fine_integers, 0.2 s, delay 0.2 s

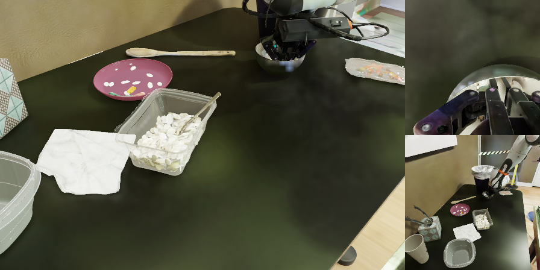R 539 -343 25, 19 -12 -97, 52 86 -1, 9. Camera 67 311 435, 60 -50 -62, -65 -76 -1
53949,-34335,2465,7855,28193,-1019,908

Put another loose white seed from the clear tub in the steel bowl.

54873,-34553,3046,7718,27982,-943,0
